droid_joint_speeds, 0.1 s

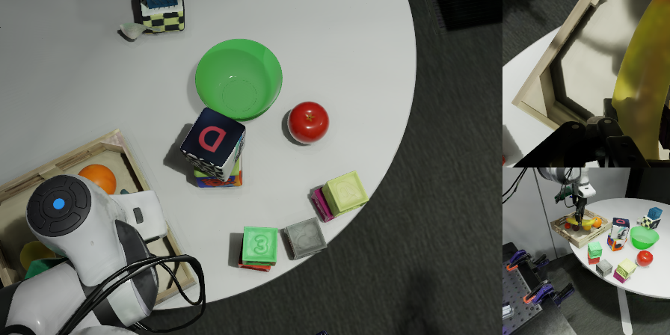R joints 24 27 -13 -125 13 150 54, 546 102 105, -2 0 -100, 79 61 -1, 33. Camera 348 -27 1070, 24 -11 -96, -42 -91 0

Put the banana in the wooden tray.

[-0.04, 0.25, 0.08, 0.06, 0.10, 0.18, -0.06, 1.00]
